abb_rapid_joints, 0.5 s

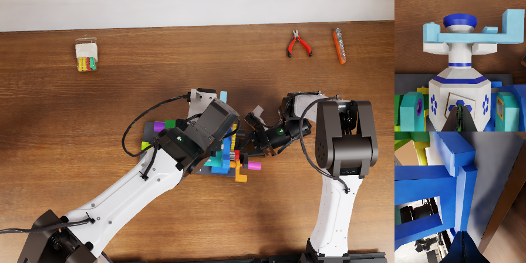R joints 0 135 78 -70 -63 -34, 305 -101 31, -26 89 -37, 0 -38 -93, 0. L joints -45 92 72 -38 -22 -30, 334 9 175, 60 -9 -80, -14 -99 0, 3. Camera 33 35 906, 36 -2 -93, -4 -100 1
T_ROB_R: MoveAbsJ [0.0,134.7,78.4,-70.1,-62.6,-34.0], vmax, fine, tool0;
T_ROB_R: g_MoveTo 0.0;
T_ROB_L: MoveAbsJ [-45.2,92.2,72.4,-37.5,-21.6,-30.5], vmax, fine, tool0;
T_ROB_L: g_MoveTo 2.9;

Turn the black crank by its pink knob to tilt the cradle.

T_ROB_L: MoveAbsJ [-45.0,93.8,74.4,-40.2,-21.2,-30.6], vmax, fine, tool0;
T_ROB_L: g_MoveTo 0.0;
